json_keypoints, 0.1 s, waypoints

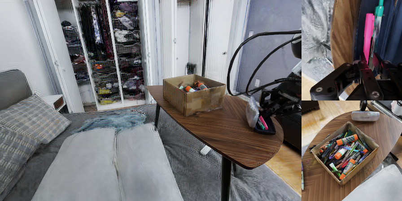R 383 -73 26, 39 20 -90, 59 69 41, 19. Camera 47 463 315, 88 -26 -40, -31 -95 -4
{"arm": {"points": [337.0, -97.4, 134.3, 371.7, -86.2, 18.4, 394.7, -59.4, 34.3]}}

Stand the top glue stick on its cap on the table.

{"arm": {"points": [328.9, -105.6, 161.7, 363.8, -93.7, 45.9, 386.7, -67.0, 62.0]}}
